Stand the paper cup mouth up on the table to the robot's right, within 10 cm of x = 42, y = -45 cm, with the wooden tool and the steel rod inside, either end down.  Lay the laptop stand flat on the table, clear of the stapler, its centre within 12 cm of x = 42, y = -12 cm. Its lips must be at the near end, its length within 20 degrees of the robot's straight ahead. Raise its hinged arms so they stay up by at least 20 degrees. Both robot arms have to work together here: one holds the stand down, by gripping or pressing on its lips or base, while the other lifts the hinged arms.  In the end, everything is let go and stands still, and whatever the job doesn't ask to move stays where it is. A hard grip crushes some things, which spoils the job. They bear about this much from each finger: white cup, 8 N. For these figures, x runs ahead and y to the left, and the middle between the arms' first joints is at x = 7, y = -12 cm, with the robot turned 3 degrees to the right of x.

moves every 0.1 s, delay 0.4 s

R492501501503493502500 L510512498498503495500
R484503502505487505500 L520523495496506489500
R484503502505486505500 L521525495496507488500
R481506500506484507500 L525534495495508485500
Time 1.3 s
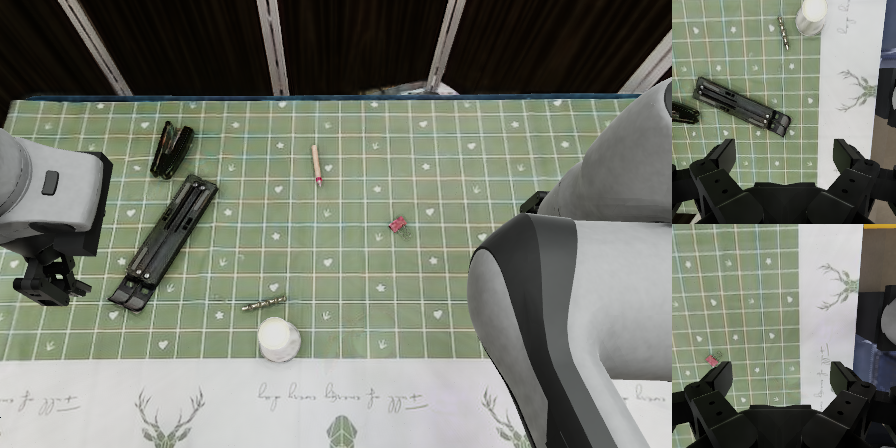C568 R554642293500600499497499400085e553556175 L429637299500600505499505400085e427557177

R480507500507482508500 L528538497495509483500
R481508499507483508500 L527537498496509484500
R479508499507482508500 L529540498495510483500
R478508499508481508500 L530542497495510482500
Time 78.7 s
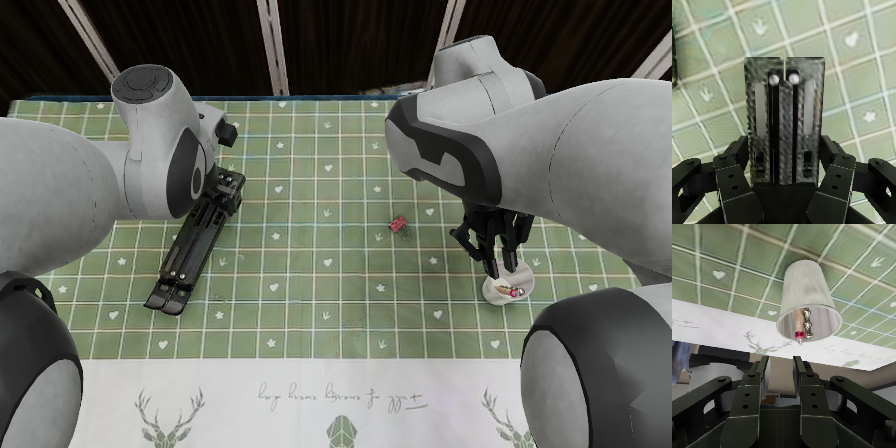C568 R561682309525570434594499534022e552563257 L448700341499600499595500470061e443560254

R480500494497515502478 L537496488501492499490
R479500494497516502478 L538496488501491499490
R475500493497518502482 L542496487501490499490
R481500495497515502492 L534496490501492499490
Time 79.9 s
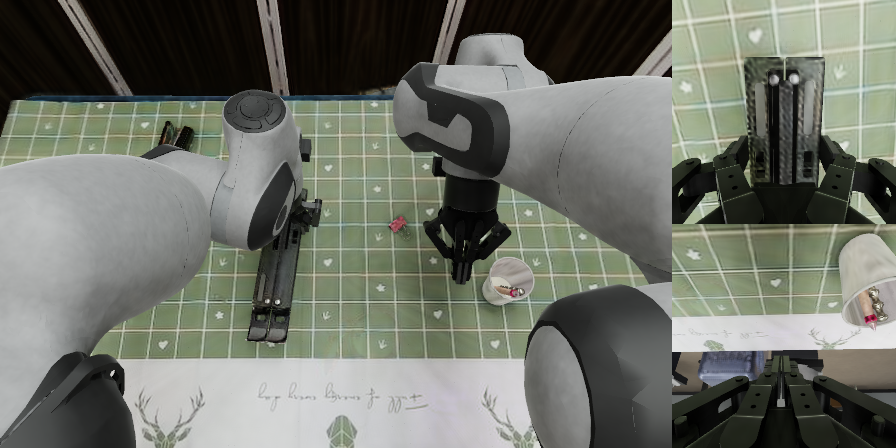C568 R543682305492569428599500489001e553563257 L481701331499600499600501492061e452561251

R466504489500527502499 L507530510502497498490
R465504487500529502499 L507527510502498498490
R465506487500529501499 L507519510502498497490
R466507487500530501499 L507512510503498497490
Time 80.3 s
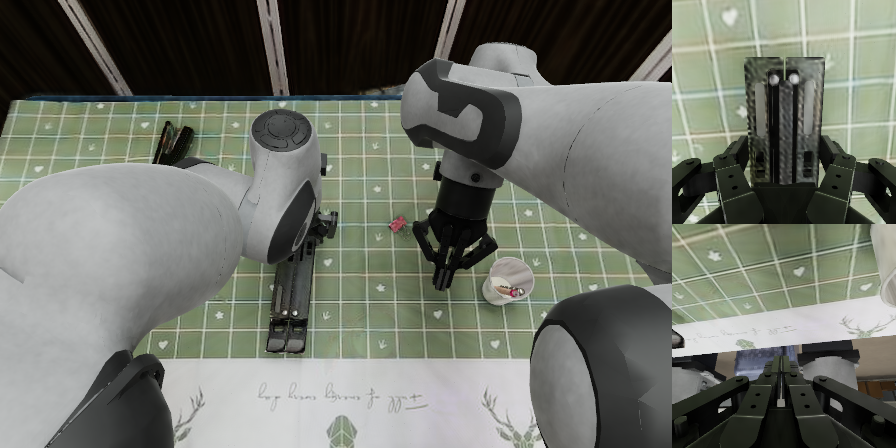C568 R535682303477567430595500469001e553562256 L483709329497600498600503494060e456564253

R466508487500530501499 L507507510503499497490
R467508487500530501499 L507504509502499497490
R467509487500530501499 L507504509502499497490
R467510488500530500499 L507504508502499497490
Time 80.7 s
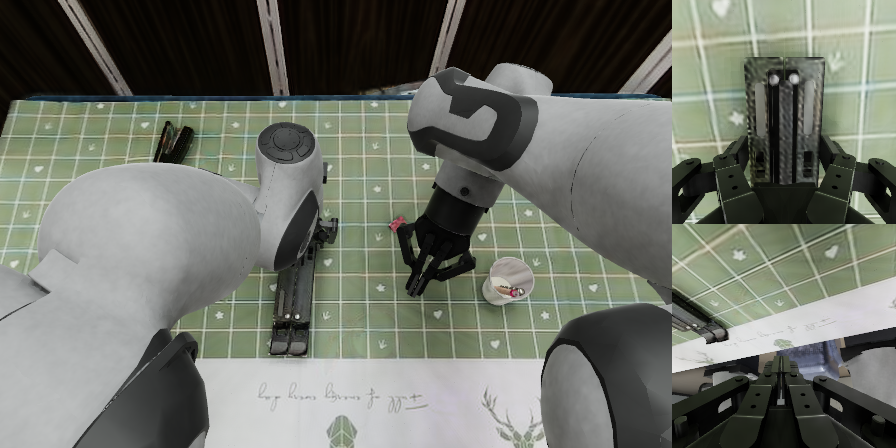C568 R525685300458566438583501445001e554560253 L483713330497600498600503495060e458566256

R466511488500530500499 L505505507502500498490
R466512487500529499499 L503505505
R466512487500529499499 L501503503
R467512487500529499499
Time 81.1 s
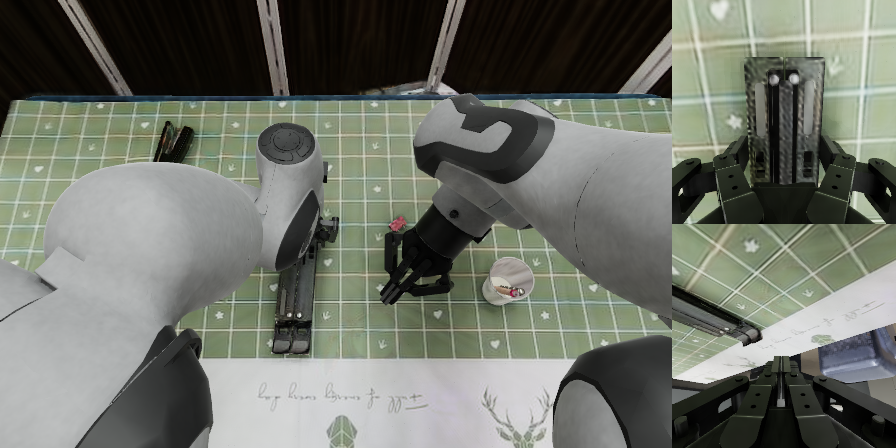C568 R517687298443565450567501425001e553558249 L484713331498600499600502496060e459567256

R469512487500529499499
R471512488499527499499
R481508490500520499499
R484507491500517499499
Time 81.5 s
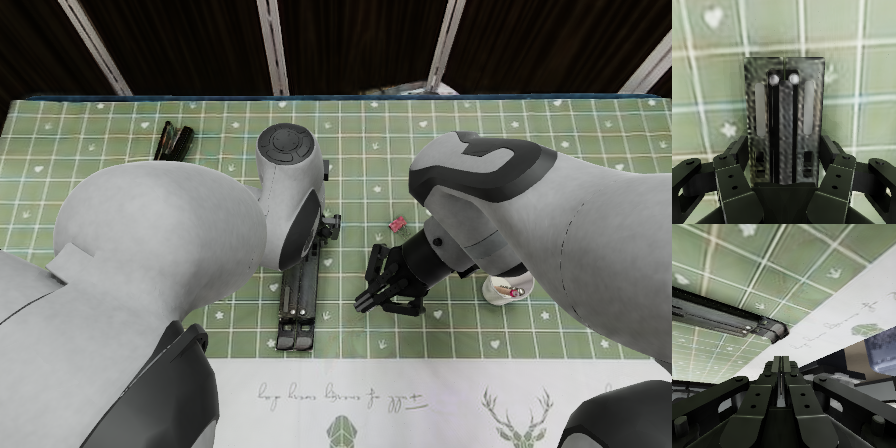C568 R505692296429564471539501408001e551556244 L484714332499600500600501495061e459567257

R486506494501516499499
R487506495501515499499
R488506495502512499499
R492504495502508499499
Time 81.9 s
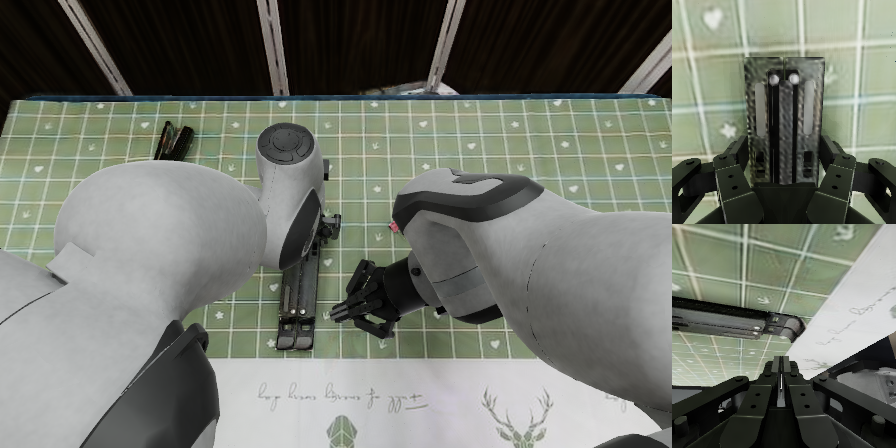C568 R498696293424564485519499402001e549554241 L484714332499600500600501495061e459567257

R494503496502507499499
R495503497503507499499
R494503497503508499499
R493504496503508499499
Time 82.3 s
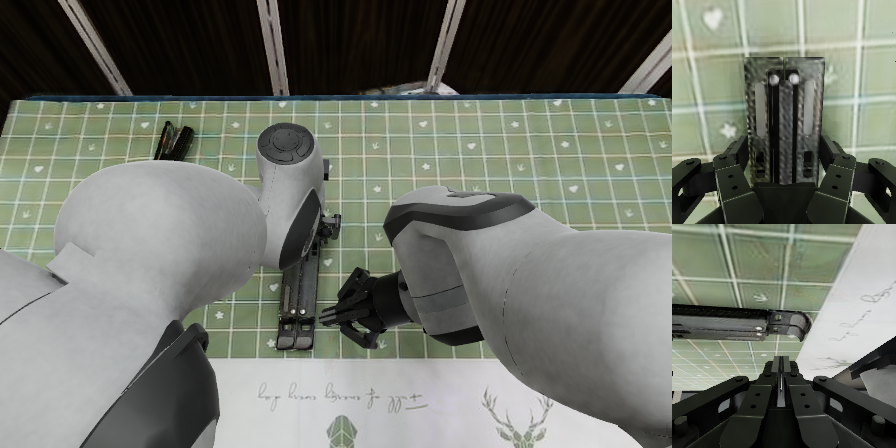C568 R494697292423564493508498400001e548554240 L484714332499600500600501495061e459567257

R493504495502507499499
R496502496502504499499
R499501497502502499499
R501500498503501499499
